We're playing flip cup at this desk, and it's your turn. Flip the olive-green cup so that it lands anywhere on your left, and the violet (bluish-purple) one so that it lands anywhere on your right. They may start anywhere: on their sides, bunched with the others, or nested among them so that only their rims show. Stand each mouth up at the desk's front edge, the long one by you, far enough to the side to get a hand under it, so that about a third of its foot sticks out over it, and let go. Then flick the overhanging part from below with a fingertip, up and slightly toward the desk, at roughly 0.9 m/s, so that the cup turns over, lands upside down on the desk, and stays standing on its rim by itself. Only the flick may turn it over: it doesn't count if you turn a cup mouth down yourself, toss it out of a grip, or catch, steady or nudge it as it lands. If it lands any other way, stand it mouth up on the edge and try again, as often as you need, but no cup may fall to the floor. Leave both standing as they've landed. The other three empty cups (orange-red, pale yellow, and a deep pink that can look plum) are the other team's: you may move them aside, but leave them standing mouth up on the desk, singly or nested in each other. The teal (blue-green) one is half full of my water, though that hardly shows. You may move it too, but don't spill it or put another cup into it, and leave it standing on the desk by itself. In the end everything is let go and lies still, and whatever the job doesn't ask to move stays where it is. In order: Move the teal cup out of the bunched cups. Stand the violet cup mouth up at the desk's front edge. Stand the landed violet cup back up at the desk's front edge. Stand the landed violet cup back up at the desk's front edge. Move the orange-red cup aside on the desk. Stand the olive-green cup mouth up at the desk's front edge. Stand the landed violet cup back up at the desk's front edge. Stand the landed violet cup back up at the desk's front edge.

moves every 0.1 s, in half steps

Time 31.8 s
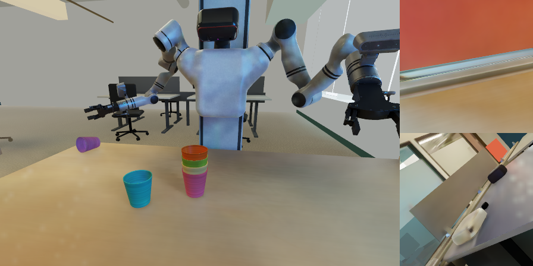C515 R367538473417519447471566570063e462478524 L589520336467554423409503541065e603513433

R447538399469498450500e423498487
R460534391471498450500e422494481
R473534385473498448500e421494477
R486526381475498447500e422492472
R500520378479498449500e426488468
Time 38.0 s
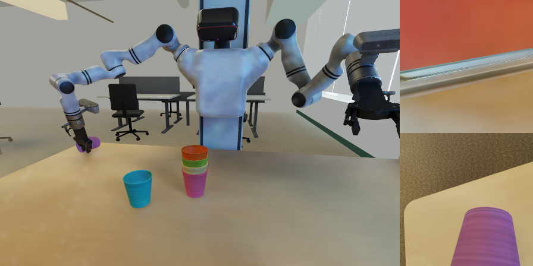C515 R370578456490593536592523469017e412484462 L589520336467554423409503541065e603513433

R500500502500498500478
R500500502500500500488
hold
hold
hold
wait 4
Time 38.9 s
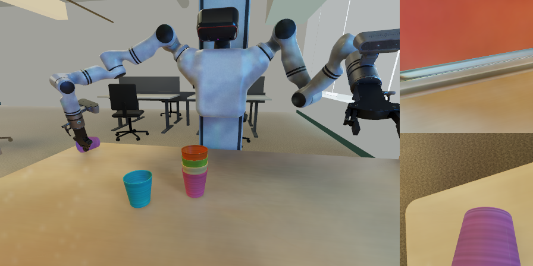C515 R370578456489592537592523469003e412484462 L589520336467554423409503541065e603513433

R500476500
R500452500
R498438500
R499436504
R499462504
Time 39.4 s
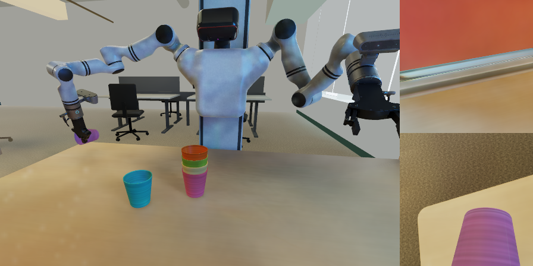C515 R370568455490593536592522469002e409479466 L589520336467554423409503541065e603513433

R497486505
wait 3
R500498500e500500498
R500500498501504504498e502504498
R495502495501508508498e505512495
R495506493500512510498e507518493
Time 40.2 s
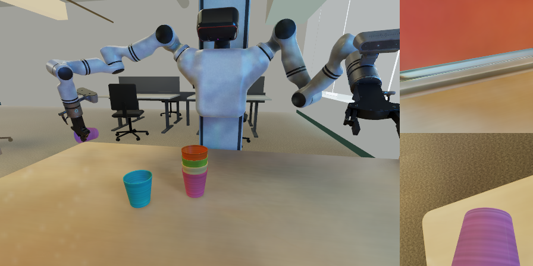C515 R369566456488592537591525466002e409479466 L589520336467554423409503541065e603513433

R494506489498516514498e509522490
R492506489499520518498e512526490
R492506489499524520498e516530485
R492506489498528523498e517534483
R492504489498532527498e521536482
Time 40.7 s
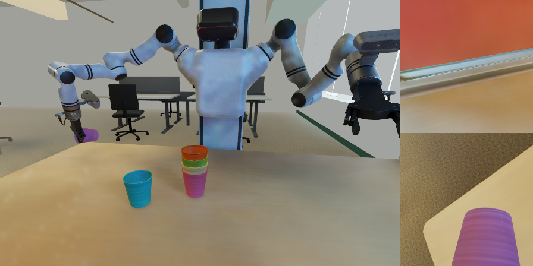C515 R366567453479589540572542445002e413487463 L589520336467554423409503541065e603513433

R493504493497536529498e525538480
R495502495495538531498e527540481
R498500502495542533498e531540481
R505500507495546533498e533540476
R509498515496550535498e536540476
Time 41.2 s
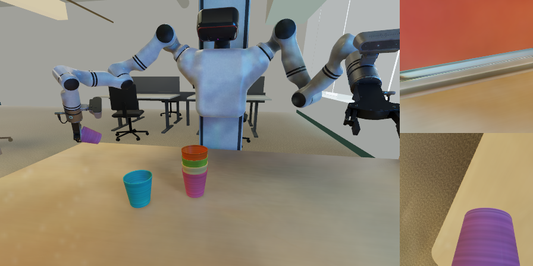C515 R364566454470584546534554423002e420496459 L589520336467554423409503541065e603513433

R514496522496552537498e539538477
R521494529496552539498e543538479
R528492536498554539498e545536478
R537490542500554538498e545532476
R542488546502552538498e545530478
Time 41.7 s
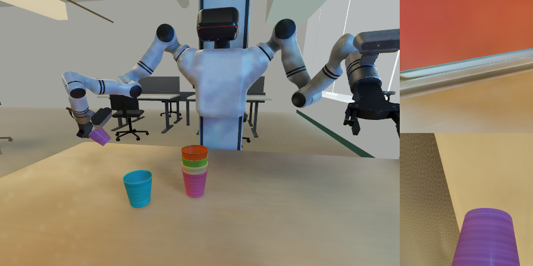C515 R370563465468572561466552421002e431505453 L589520336467554423409503541065e603513433

R549486551504552538498e545528480
R553484552506550537498e545524480
R557482551508548535498e546522482
R561480551510544535498e544520485
R561476549512540535498e543518489
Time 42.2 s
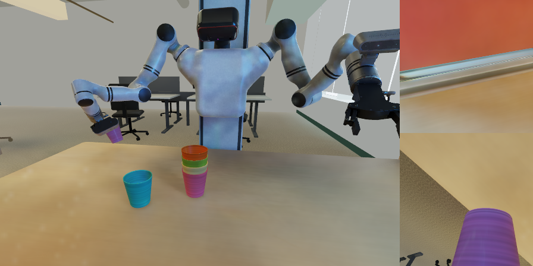C515 R382558477476560576424537447002e441511450 L589520336467554423409503541065e603513433

R561476547511536531498e541516489
R557476539513530528498e537512490
R552478534512526524498e533510492
R545480529512522520498e527508493
R536482522509516517498e521506494
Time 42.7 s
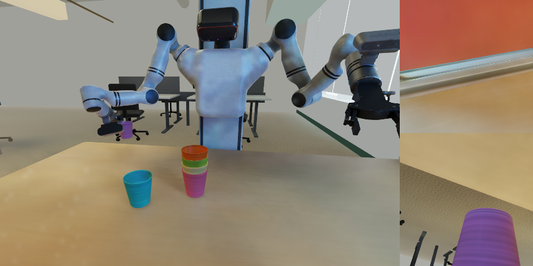C515 R396552489486545588405518475002e450513447 L589520336467554423409503541065e603513433

R527486514508512513498e516504497
R515492508505508507498e510502496
R507496503e506502499
hold
hold
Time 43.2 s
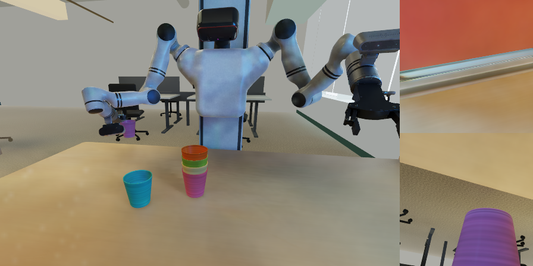C515 R399550490488542590403514480002e451514447 L589520336467554423409503541065e603513433

hold
hold
R500516498498500502498
R500530498
R502534498498498500498
R499528496
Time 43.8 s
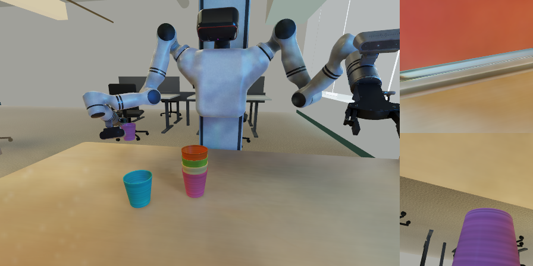C515 R399555490487542590403513480002e452514447 L589520336467554423409503541065e603513433

R499524496498500502498
R499518496
R500514498
R500514498
R500516498
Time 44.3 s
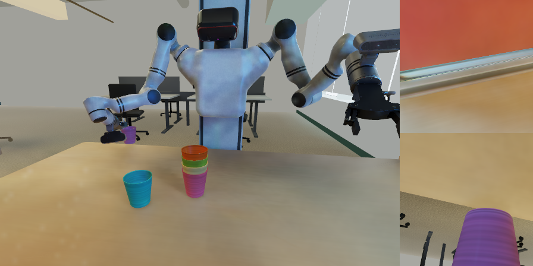C515 R399559490487542590403512480002e452514446 L589520336467554423409503541065e603513433

R498516498
R498510498
R500504498
hold
hold
R499504496
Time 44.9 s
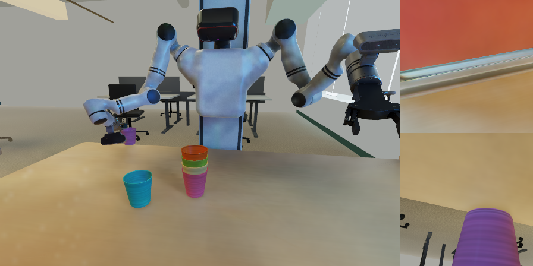C515 R399561490486542590403512480002e451514446 L589520336467554423409503541065e603513433

R499506496
R499506496
hold
hold
hold
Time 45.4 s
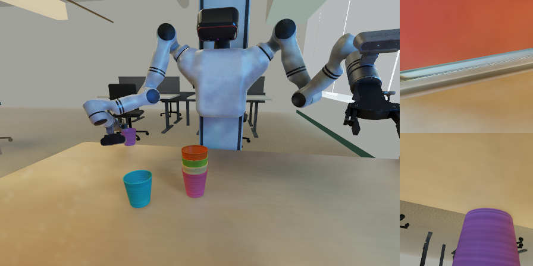C515 R399561489487542590403512480002e451513446 L589520336467554423409503541065e603513433

R498502498498500500540
R498500498498500500540
R500500500500500498540
R500500502500500500534
R500500502500500500521
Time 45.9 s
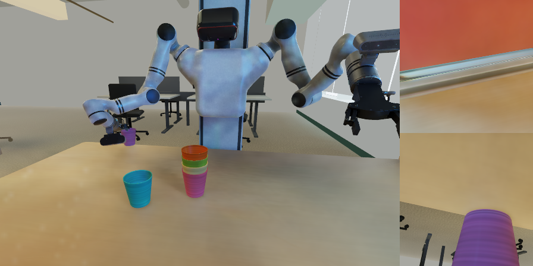C515 R399561489486543589403512480053e451513446 L589520336467554423409503541065e603513433

R500498500500500500511
R500500502
R500500502
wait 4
R503488483
R505478467
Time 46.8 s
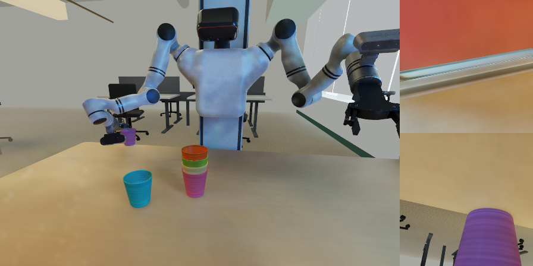C515 R400560488487543589403512480063e451513445 L589520336467554423409503541065e603513433

R503472457
R503472459
R502444475
R498414490
R500442500
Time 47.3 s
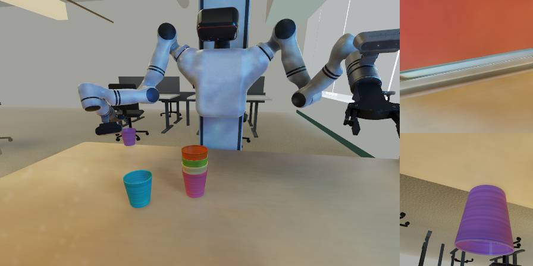C515 R400548481486543589403513479063e451512442 L589520336467554423409503541065e603513433

R502484502
hold
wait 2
R495498505502498500500e499500504
R479490518508492499500e496504513
R458480537514486498500e492506526
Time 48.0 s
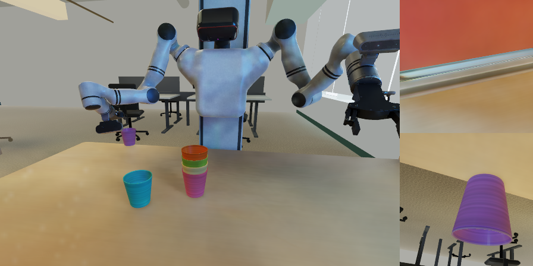C515 R398545484483540590404514476063e451513444 L589520336467554423409503541065e603513433

R436468553524480496500e490510540
R418454566532472495500e487510553
R407440574541468489500e489512567
R404428579550466486500e490510577
R401422573559462478500e494506586
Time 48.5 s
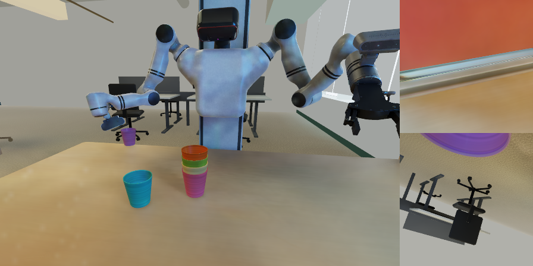C515 R378533498462515591414532459063e448515457 L589520336467554423409503541065e603513433

R404420567566460471500e500502595
R408424554573462463500e505496601
R416434542580464458500e511488602
R424452529585466451500e517482605
R441480522588470447500e525474603
